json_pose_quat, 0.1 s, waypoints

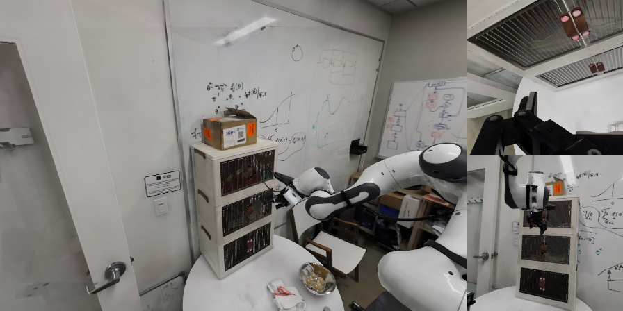R 645 -58 540, 61 32 -73, -7 -89 -44, 87. Camera -21 505 1105, 84 -44 -31, -47 -88 -2
{"arm": {"position": [0.645, -0.058, 0.540], "rotation": [0.205, -0.924, 0.104, -0.306], "gripper": 0.087}}

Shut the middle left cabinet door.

{"arm": {"position": [0.643, -0.060, 0.543], "rotation": [0.200, -0.923, 0.104, -0.312]}}
